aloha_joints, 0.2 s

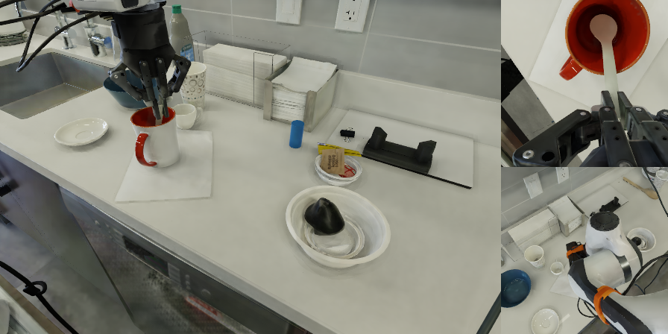R joints -30 -20 25 -152 10 133 106, 398 -39 149, -1 0 -100, 88 -47 -1, 11. Camera 84 -421 396, 66 41 -63, 52 -85 0
[-0.517, -0.351, 0.434, -2.651, 0.172, 2.313, 1.853, 0.13]

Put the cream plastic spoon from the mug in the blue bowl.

[-0.501, -0.488, 0.377, -2.545, 0.190, 2.080, 1.814, 0.00]
